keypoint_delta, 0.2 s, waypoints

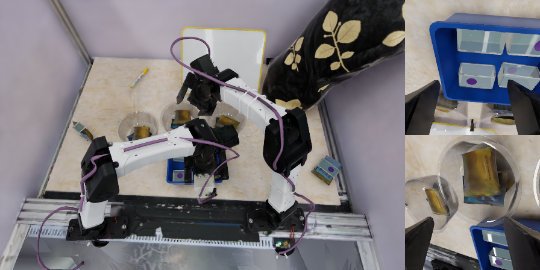R -48 700 512, -36 83 43, 85 49 -22, 86. L 12 749 300, 8 99 -7, -100 7 -6, 83. Camera 864, 0 87 49, 100 0 0

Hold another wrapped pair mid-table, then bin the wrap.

R537495484510512504524501495 L483494508516505485520491509
